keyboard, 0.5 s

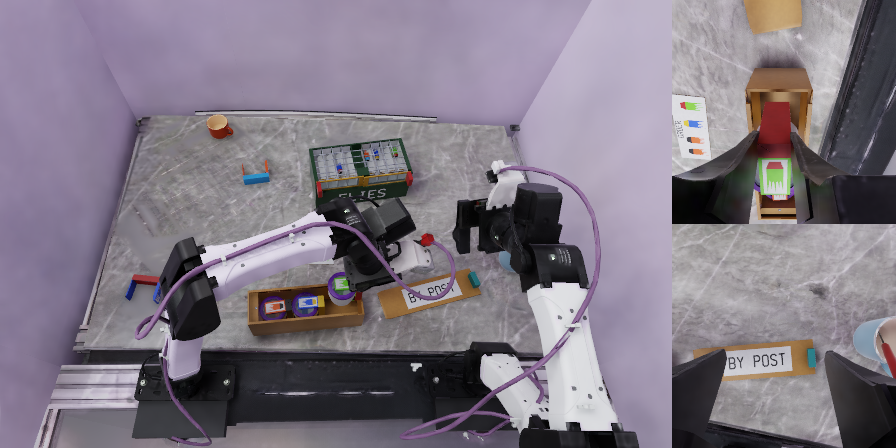R 300 726 418, -14 65 75, 98 0 19, 84. L 74 795 332, 33 94 3, 11 0 -99, 26. Camera 965, 2 86 51, 100 -2 0

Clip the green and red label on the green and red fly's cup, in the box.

R> x1 L> d1 f13 x26
